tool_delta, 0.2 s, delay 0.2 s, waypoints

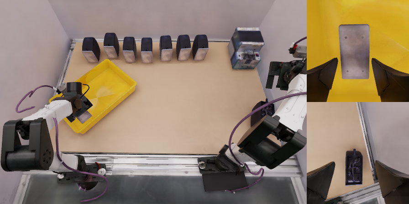R 505 615 404, 28 77 58, 96 -16 -24, 82. L -377 816 385, -42 83 38, 69 1 72, 69. Camera 842, -1 88 47, 100 1 0

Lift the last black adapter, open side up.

R430513503504478504499 L500500500500501500499
